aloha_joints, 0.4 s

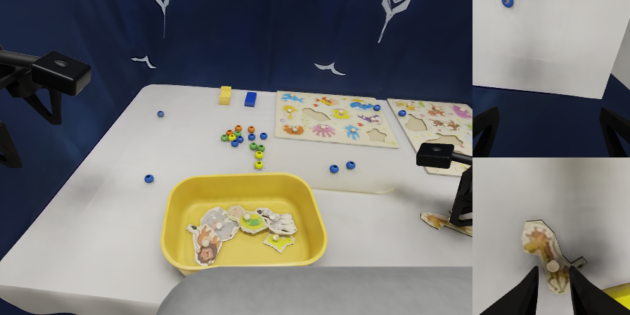R joints -115 87 -116 -123 41 56 -44, 273 -325 29, 1 1 -100, 76 -65 0, 28. L joints -95 106 -73 -128 9 13 -92, 304 341 179, -4 0 -100, -100 -1 4, 90. Torso joints 400. Base. Camera 61 61 390, 70 0 -72, 0 -100 0
[-1.655, 1.856, -1.282, -2.233, 0.162, 0.231, -1.602, 1.00, -2.009, 1.521, -2.026, -2.155, 0.712, 0.974, -0.763, 0.31, 0.400, 0.000, 0.000, 0.000]

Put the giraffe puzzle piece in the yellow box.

[-1.655, 1.856, -1.282, -2.233, 0.162, 0.231, -1.602, 1.00, -1.979, 1.513, -2.029, -2.147, 0.726, 0.958, -0.726, 0.33, 0.400, 0.000, 0.000, 0.000]
